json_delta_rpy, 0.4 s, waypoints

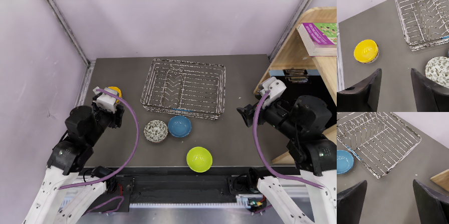R 226 -233 319, 84 45 -29, 52 -82 23, 74. L 242 239 275, 92 -25 -31, -32 -92 -21, 45. Camera -110 20 854, 49 3 -87, 0 -100 -4

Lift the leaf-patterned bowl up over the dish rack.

{"right": {"position": {"x": 26.2, "y": 55.2, "z": -21.8}, "rotation": {"roll": 31.4, "pitch": 14.2, "yaw": 9.4}, "grip": 0.83}, "left": {"position": {"x": 2.2, "y": -88.1, "z": -68.7}, "rotation": {"roll": 12.1, "pitch": 14.9, "yaw": 0.0}, "grip": 0.39}}
